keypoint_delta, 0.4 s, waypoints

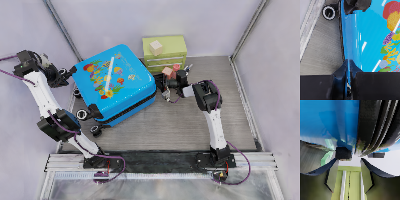R -11 861 639, -100 5 3, -5 -100 2, 44. L -461 673 499, 1 83 56, 82 -33 47, 0. Camera 951, -3 87 50, 100 4 0

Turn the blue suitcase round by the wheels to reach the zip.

R487506500500505501500496501 L500500500
